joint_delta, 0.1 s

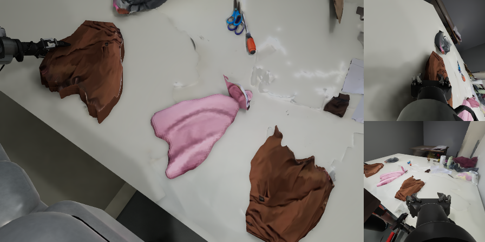R joints 54 -41 -66 94 37 -25 -78, 297 -578 266, 70 39 -60, 48 -87 0, 89. L joints -3 -16 86 -27 -131 40 52, 463 731 68, 75 -24 -61, 39 -58 71, 68. Camera 148 -59 985, 32 21 -92, 56 -83 0

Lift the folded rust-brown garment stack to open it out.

L501520480460428485405516
